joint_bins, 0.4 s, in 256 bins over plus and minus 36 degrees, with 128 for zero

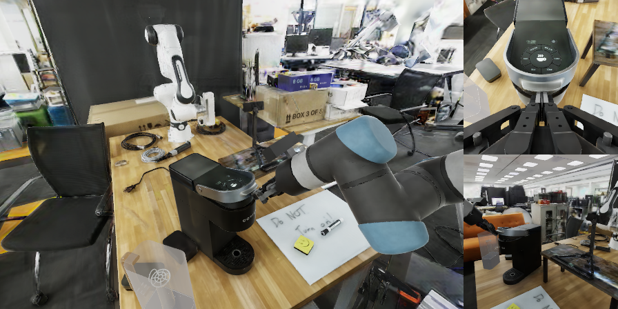R joints -192 -100 148 -179 -76 -15, 456 98 325, 68 10 -73, 14 -99 0, 1. Camera 156 415 682, 68 -54 -49, -63 -77 -3

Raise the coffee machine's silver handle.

132 119 112 167 123 128 1
